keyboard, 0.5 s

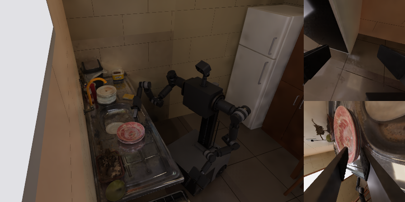R -144 1076 1340, -14 58 -80, 11 81 57, 21. L 303 1462 901, -58 68 -45, -61 0 79, 86. Base. Head -12 30. Camera 1175, 0 56 83, 100 0 0

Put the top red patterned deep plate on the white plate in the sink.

R> a1 f1 s7 x1
